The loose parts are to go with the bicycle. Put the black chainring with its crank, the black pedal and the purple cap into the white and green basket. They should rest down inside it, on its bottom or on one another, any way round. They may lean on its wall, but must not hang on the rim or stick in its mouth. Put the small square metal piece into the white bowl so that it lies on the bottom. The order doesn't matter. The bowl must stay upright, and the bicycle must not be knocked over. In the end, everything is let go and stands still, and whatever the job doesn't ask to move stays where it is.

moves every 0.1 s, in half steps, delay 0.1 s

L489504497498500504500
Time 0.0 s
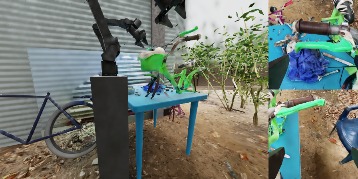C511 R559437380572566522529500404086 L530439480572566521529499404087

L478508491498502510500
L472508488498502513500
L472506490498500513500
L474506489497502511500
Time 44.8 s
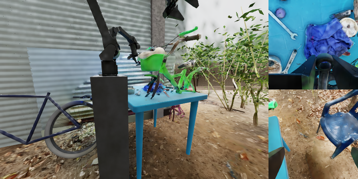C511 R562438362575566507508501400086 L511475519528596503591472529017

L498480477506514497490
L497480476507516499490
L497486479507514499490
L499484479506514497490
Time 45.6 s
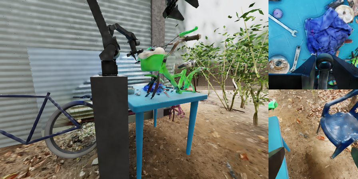C511 R562438362575566507508501400086 L510468510532595505594468507017

L499488479504514499490
L501484477507516499490
L501484475507516499490
L501484475506516497490
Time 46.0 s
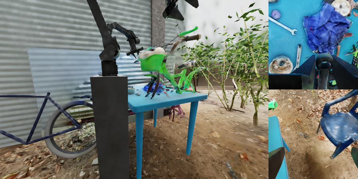C511 R562438362575566507508501400086 L510465506533594505594467496017

L501488480506512497490
L501488480506514497490
L502486476506516497490
L502484476507516499490
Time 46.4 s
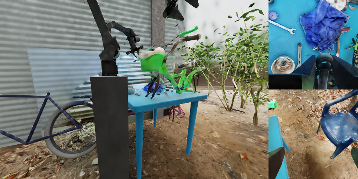C511 R562438362575566507508501400086 L510462502536593506593465486017

L502484473509516497490
L502488482506512497490
L502488482506512497490
L505488479506514497490
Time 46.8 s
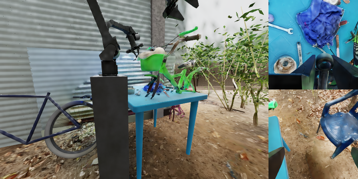C511 R562438362575566507508501400086 L511459497538592506590465475017

L507486475506516497490
L507484475506516497490
L504488480506514497490
L504488480506514497490
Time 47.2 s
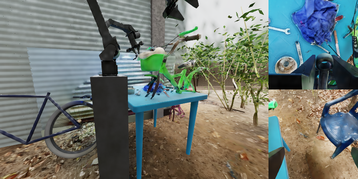C511 R562438362575566507508501400086 L512456493540591506586464465017

L506488478506514497490
L509484475506516495490
L509484475506516495490
L506486480506512497490
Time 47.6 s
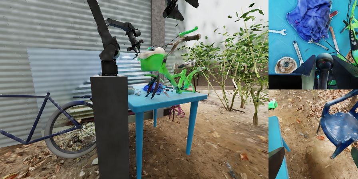C511 R562438362575566507508501400086 L513453488543590505581464453017

L508486479506512497490
L509486478506514497490
L511486474504516496490
L511484474504516496490
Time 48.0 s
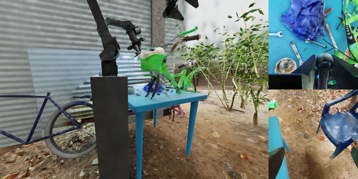C511 R562438362575566507508501400086 L515451484545589504575464445017

L508486476504514496490
L509484478506514495490
L511486476504514496490
L512486475504514496490
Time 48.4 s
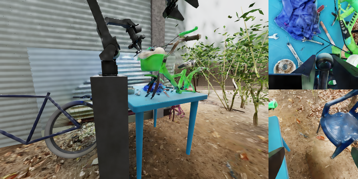C511 R562438362575566507508501400086 L517448479548588502568464436017

L512486475504514496490
L511486474504514496490
L508488482504510496490
L506488483504508496490
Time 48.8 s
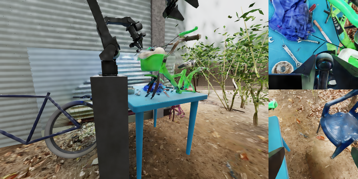C511 R562438362575566507508501400086 L519445474551586499561464429017

L509488481503510497490
L512486475504514496490
L512486475504514496490
L511488474504514496490
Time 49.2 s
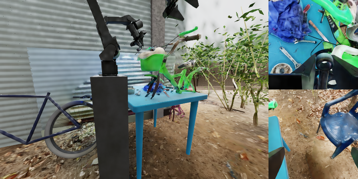C511 R562438362575566507508501400086 L521443470552585497554464424017

L511488479503510497490
L509490478503510497490
L511488476504512496490
L512488475504514496490
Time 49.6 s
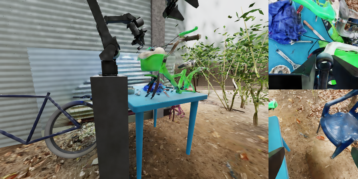C511 R562438362575566507508501400086 L523441466554584495548465420017

L512486475503512494490
L512486475502512496490
L511488476503512497490
L511488474504512496490
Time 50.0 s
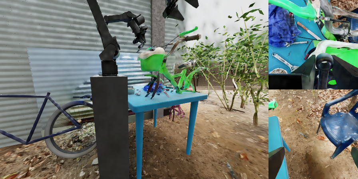C511 R562438362575566507508501400086 L525438461556583492540465415017

L511490474504512496490
L511490474503512497490
L511490474503512497490
L511488474504512496490
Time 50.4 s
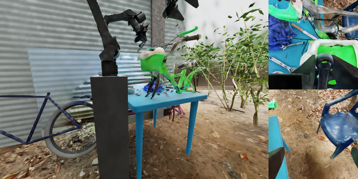C511 R562438362575566507508501400086 L527436455556582490532467411017

L511488474504514496490
L511490474503514497490
L509492475503512497490
L509492475503512497490
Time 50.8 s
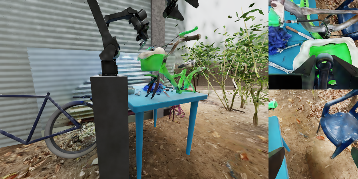C511 R562438362575566507508501400086 L530434450557581486522468408017

L508494476503512497490
L508492479503510497490
L506494480503508497490
L508494482502508496490
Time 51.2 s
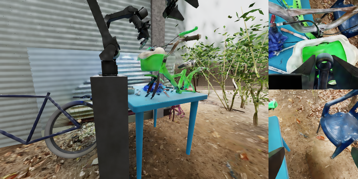C511 R562438362575566507508501400086 L531433445557580483514470406017

L506496489501506499490
L505498490501506499490
L505496487503506497490
L503498486503506497490
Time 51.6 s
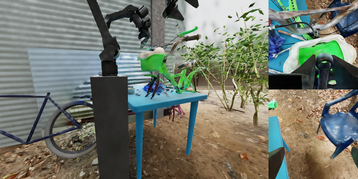C511 R562438362575566507508501400086 L532433443557580482511471405017

L505496487501506499490
L506498492
L503498492501504499490
L503498492501504499490
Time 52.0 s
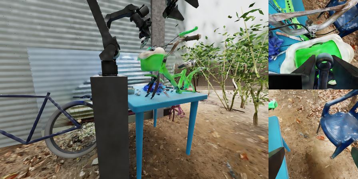C511 R562438362575566507508501400086 L532432441557580481507472404017

L502498490501506499490
L505496490
L505498490501504499490
L505496490501504499490
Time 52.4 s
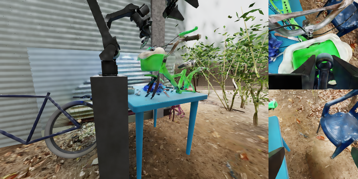C511 R562438362575566507508501400086 L533432439557579479503473404017

L503498492503504500490
L503498492501504499490
L503500492503506497490
L503500494
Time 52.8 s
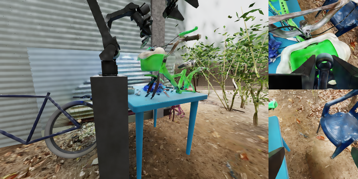C511 R562438362575566507508501400086 L533432437557580479501474403017

hold
hold
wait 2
L503498489503508500490
L508498476507514499490
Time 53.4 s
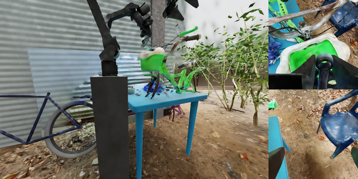C511 R562438362575566507508501400086 L534431436557579478498475403017

L510498469509518497490
L510500472507518496490
L508502473509518497490
L510504472511520498490
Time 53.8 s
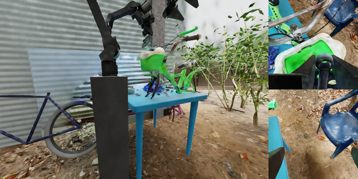C511 R562438362575566507508501400086 L536431431555580476487480403017

L510504469513522496490
L508504482509514497490
L508508485510516499490
L509510481513520499490
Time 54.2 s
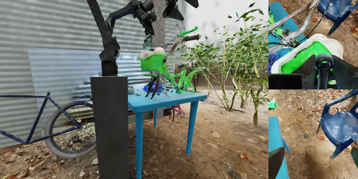C511 R562438362575566507508501400086 L537432426553580474474487404017

L509510478514522498490
L508514479514522498490
L508518479516524499490
L506518483516522499490
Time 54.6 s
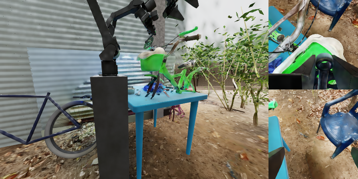C511 R562438362575566507508501400086 L539435422550582474459495409017

L508520488516520499490
L507524490516520499490
L509524489514520501490
L507526493514518503490
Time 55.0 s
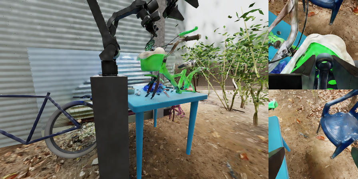C511 R562438362575566507508501400086 L540439420546585475446504416017

L507526496514516503490
L506530497515516502490
L504528499513514502490
L503528500510510502490
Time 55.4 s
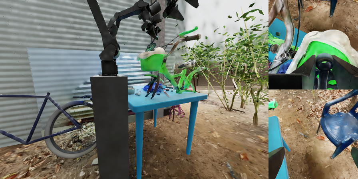C511 R562438362575566507508501400086 L541445419541588478435511425017

L501530501508506503490
L501532501507506504490
L501530501508506506490
L503530503507504504490
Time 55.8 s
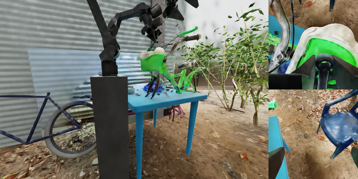C511 R562438362575566507508501400086 L541450419538590480432513428017

L501520501506502503490
L499522501
L500524500499500501490
L500532500
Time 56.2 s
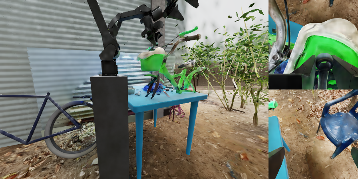C511 R562438362575566507508501400086 L541455419536591482431513429017

L501532501
L500520500
L500520500499500501490
L500522500
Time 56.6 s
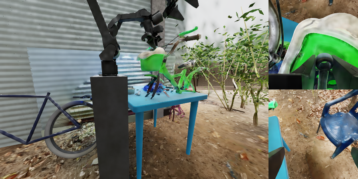C511 R562438362575566507508501400086 L541460419536592481431512429017

L497528500498500504490
L500528500
L500520500
L500520500
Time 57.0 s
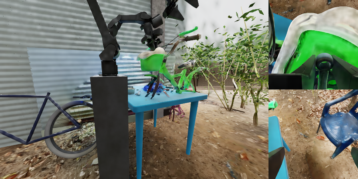C511 R562438362575566507508501400086 L541465419534592481430511429017

L500518500499500501490
L500520500
L500516500
L499518501
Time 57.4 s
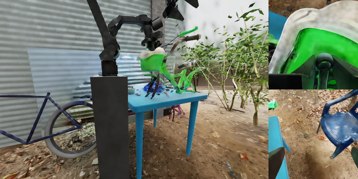C511 R562438362575566507508501400086 L541469419533592480431510429017

L499516501499500501490
L500512500
L500512500
L500508500
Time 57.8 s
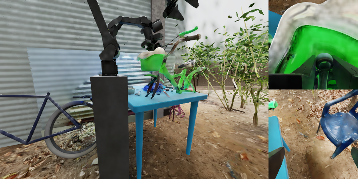C511 R562438362575566507508501400086 L541472419533592479431509429017

L499506501
L499508501
L500510500499500501490
L500508500
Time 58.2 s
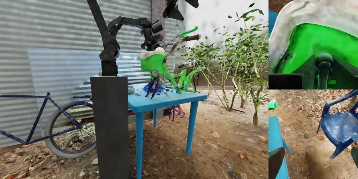C511 R562438362575566507508501400086 L541473419533592479431509429017

L500510500
L500512500
L499510499
L500510500
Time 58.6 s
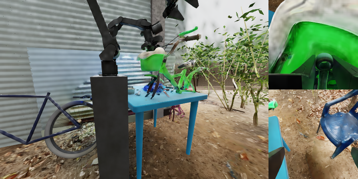C511 R562438362575566507508501400086 L541475419533592479431508429017

L499512501500500503490
L499510501
L500506500
hold
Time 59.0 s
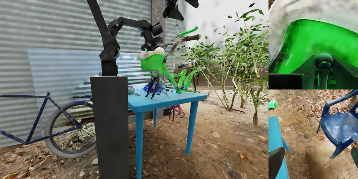C511 R562438362575566507508501400086 L540477419532592479430507429017

hold
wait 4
L500500500500500500520
L500500500500500500520
L500500500500500500519
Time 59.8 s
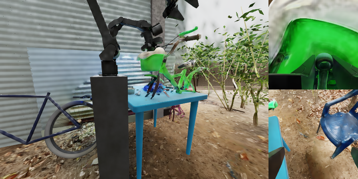C511 R562438362575566507508501400086 L540477419532592479430507429027

hold
hold
hold
L499466501500496503500
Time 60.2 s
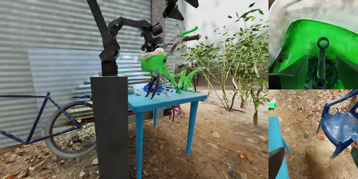C511 R562438362575566507508501400086 L540477419532592478430507429037

L496436501501492507500
L484418512502486511500
L467426526504482519500
L472456523505486514500
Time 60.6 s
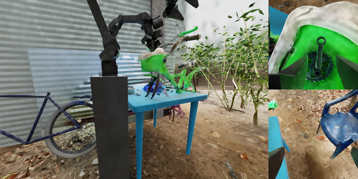C511 R562438362575566507508501400086 L538464420528594481434504425037

L481482515503492509500
L488496511501496504500
L488496508501496504500
L491494508501496504500
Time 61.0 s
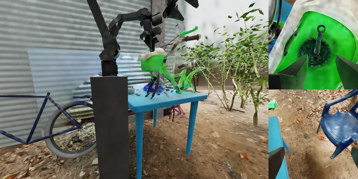C511 R562438362575566507508501400086 L534460424523596485439502421037

L491496508
L493496507501496501500
L493498507
L491498505501496504500
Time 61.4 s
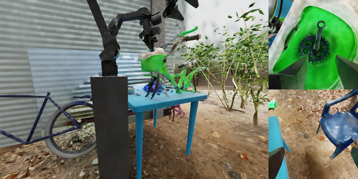C511 R562438362575566507508501400086 L533459425521597486440501420037

L493498507
L494498505
L494498505500498503500
L493496507
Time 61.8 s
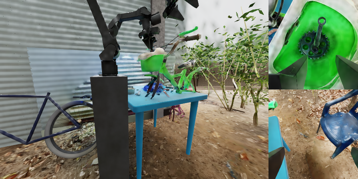C511 R562438362575566507508501400086 L532458426520597487442501419037

L493496507501496501500
L493498504501496501500
L493498507501496504500
L494498505
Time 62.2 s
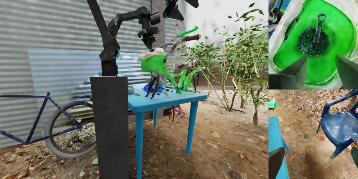C511 R562438362575566507508501400086 L530458427519597487443500418037

L497498503
hold
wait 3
L494496508501500499500
L487490518503498494500
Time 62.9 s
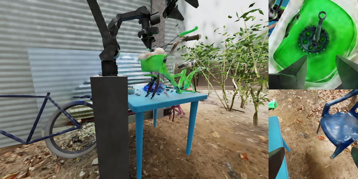C511 R562438362575566507508501400086 L529457428518598488444500417037

L484486523503498494500
L485486525503498494500
L485488522503500494500
L484488523503498494500
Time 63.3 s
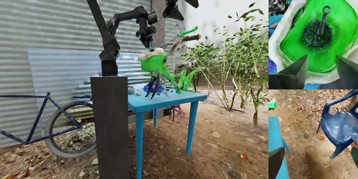C511 R562438362575566507508501400086 L526455432521597490445503416037

L490492515
L489496518502498496500
L485498522503498497500
L483498526504498496500
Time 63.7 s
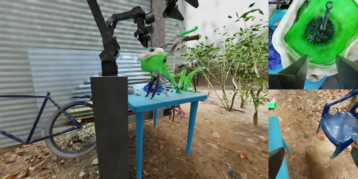C511 R562438362575566507508501400086 L524453435524597491446506416037

L485496525504498496500
L483498526504498496500
L485496528504498496500
L486498526504496496500
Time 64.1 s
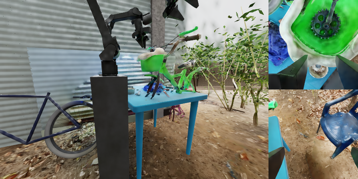C511 R562438362575566507508501400086 L520453440527596494448509415037

L488496522
L488504522504498499510
L489510524504498499510
L489514526504496502505
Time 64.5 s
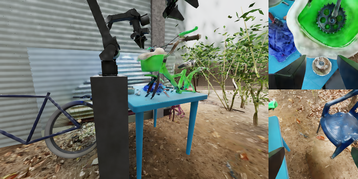C511 R562438362575566507508501400086 L518453445529596497450512415044

L492514527
L492512527504496502500
L491514525504496502500
L489512526506496500500
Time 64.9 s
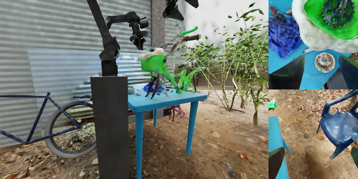C511 R562438362575566507508501400086 L516455450528596500451514414045

L491510525
L494512522504498502508
L494516522503496503508
L494520522503496503505
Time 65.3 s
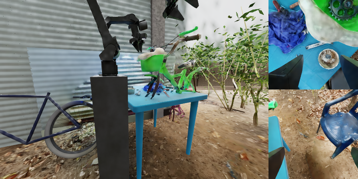C511 R562438362575566507508501400086 L514458455527596503453516413052

L492520524501496504500
L495518524501496504500
L495518524504496504500
L495518524504496504500
